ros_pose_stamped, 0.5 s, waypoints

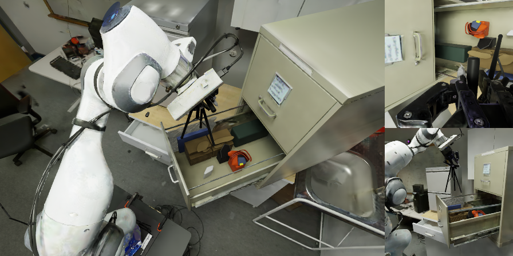R 472 -204 669, 43 -37 -82, -64 52 -57, 17. Camera 108 -350 1098, 49 28 -82, 50 -87 0
pose: {position: {x: 0.4725, y: -0.2040, z: 0.6691}, orientation: {x: -0.411, y: 0.862, z: -0.270, w: 0.122}}
gripper: {position: 0.0167}

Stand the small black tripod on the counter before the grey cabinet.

pose: {position: {x: 0.5229, y: -0.0189, z: 0.6627}, orientation: {x: -0.406, y: 0.863, z: -0.271, w: 0.129}}
gripper: {position: 0.0000}
